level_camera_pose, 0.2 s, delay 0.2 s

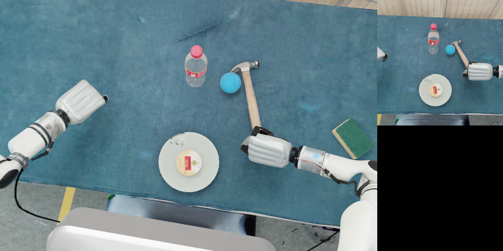R 198 1001 157, 6 95 32, -98 11 -15, 26, tips -31 100 113, -52 125 135, -39 79 76, -54 83 61, -64 75 55. L -266 958 225, -2 100 2, 73 0 68, 41, tips -3 86 132, 13 123 148, 18 84 88, 28 75 78, 50 74 68. Camera 1107, 0 98 19, 100 0 0
R549750289506595532402511485026t500500500i500500500m500500500r500500500l500500500 L434740306498600502573500568041t500500500i500500500m500500500r500500500l500500500

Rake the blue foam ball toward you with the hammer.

R550750284505595531403511481000t500500501 L434740306498600502573500568046i500499500
